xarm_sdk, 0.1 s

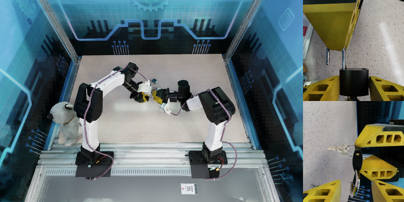R 332 -23 107, 17 96 -21, 4 21 98, 31. L 325 31 105, -15 -61 -78, -97 22 2, 32. Camera -190 -7 946, 51 0 -86, -1 -100 -1
right.set_servo_cartesian([331.8, -22.8, 106.6, 102.2, -0.4, 170.1])
right.set_gripper_position(287)
left.set_servo_cartesian([324.7, 31.4, 104.7, 178.6, -39.0, -102.0])
left.set_gripper_position(288)

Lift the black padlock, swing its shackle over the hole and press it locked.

right.set_servo_cartesian([339.5, -19.5, 105.1, 102.8, -1.3, 167.6])
right.set_gripper_position(290)
left.set_servo_cartesian([325.0, 32.3, 101.7, 177.9, -38.7, -101.4])
left.set_gripper_position(0)
